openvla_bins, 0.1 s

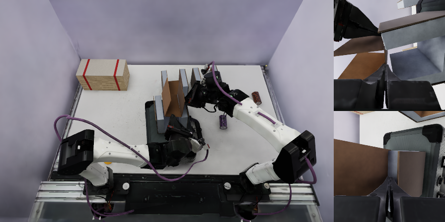R 73 -45 870, -58 -16 80, 74 30 60, 0. L 29 28 831, 25 -71 65, -20 62 76, 2. Camera 949, -2 -54 -84

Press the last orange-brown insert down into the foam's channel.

128 128 128 128 128 128 0 128 132 133 129 134 123 0
